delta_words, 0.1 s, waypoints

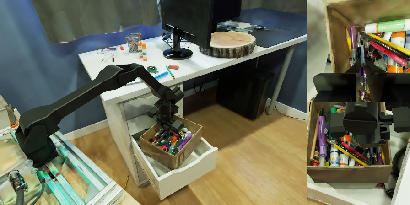R 11 645 718, 0 98 19, 74 13 -66, 3. Camera 432, -4 56 83, 100 8 0

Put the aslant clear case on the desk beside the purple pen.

R right 0 tipaway 0 close 3
